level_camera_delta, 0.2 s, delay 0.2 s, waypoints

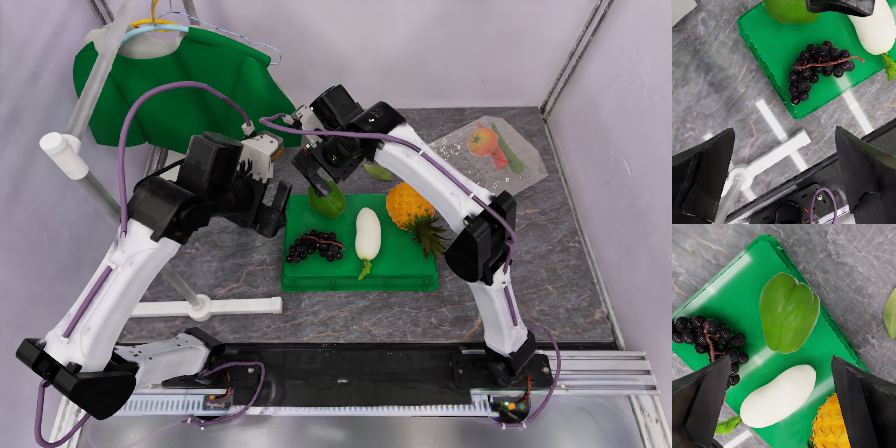R -34 733 537, -42 84 34, 62 -1 79, 83. L -154 658 413, 37 73 57, 85 -2 -52, 84. Camera 942, -3 87 50, 100 3 0

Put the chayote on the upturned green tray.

R502516500495500495501 L501500500500499499501
